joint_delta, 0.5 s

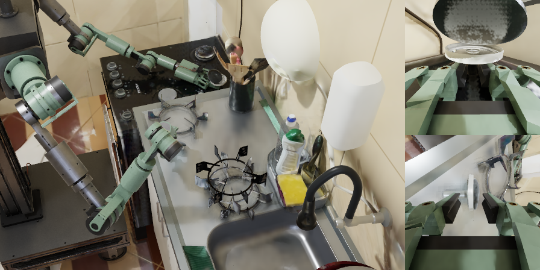R joints 111 -54 -53 -108 79 123 -119, 393 -431 69, 26 52 -82, 48 66 57, 39. L joints 51 103 -65 -35 -2 -12 -12, 720 27 -128, 76 -63 -16, -65 -76 -1, 19. Camera 147 -1614 1430, 20 65 -74, 96 -29 0

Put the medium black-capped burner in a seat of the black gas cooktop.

R498496496500494495496501 L501496515490444509542481
